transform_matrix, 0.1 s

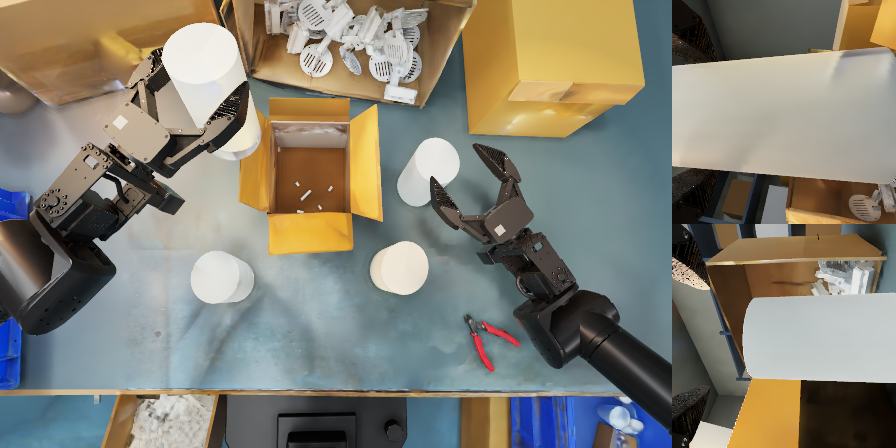R 529 -223 228, 79 61 5, -61 80 0, 92. L 595 121 400, 77 -63 3, 63 77 -13, 88. Camera 308 1 871, 16 -5 -99, 0 -100 5
right matrix: 0.036 -0.606 0.795 0.529 0.031 0.795 0.605 -0.223 -0.999 0.003 0.047 0.228; gripper: 0.092
left matrix: -0.057 0.630 0.775 0.595 -0.119 0.766 -0.632 0.121 -0.991 -0.128 0.031 0.400; gripper: 0.088

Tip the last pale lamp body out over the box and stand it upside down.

right matrix: 0.036 -0.606 0.794 0.529 0.030 0.795 0.606 -0.223 -0.999 0.003 0.047 0.228
left matrix: -0.051 0.644 0.764 0.592 -0.102 0.757 -0.645 0.159 -0.993 -0.111 0.028 0.387; gripper: 0.077
